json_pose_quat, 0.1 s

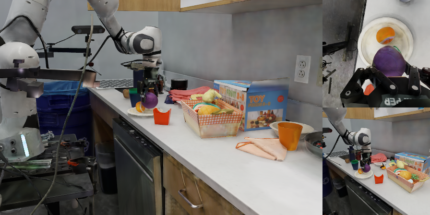R 555 217 72, -6 1 -100, 95 30 -6, 69. Camera 90 -1118 372, 36 91 -23, 93 -37 0
{"arm": {"position": [0.555, 0.217, 0.072], "rotation": [0.027, -0.592, -0.805, 0.015], "gripper": 0.069}}

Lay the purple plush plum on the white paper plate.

{"arm": {"position": [0.549, 0.215, 0.060], "rotation": [0.015, -0.599, -0.800, 0.024], "gripper": 0.029}}
